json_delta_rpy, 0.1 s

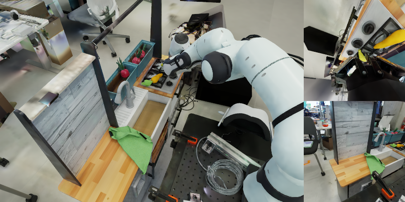R 574 -622 92, 23 -40 -89, 84 55 -3, 27. Camera 245 361 914, 29 -60 -74, -90 -43 0

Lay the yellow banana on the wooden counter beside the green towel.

{"arm": {"position": {"x": 0.7, "y": -2.6, "z": -6.9}, "rotation": {"roll": -1.2, "pitch": -0.8, "yaw": 1.5}, "grip": 0.33}}
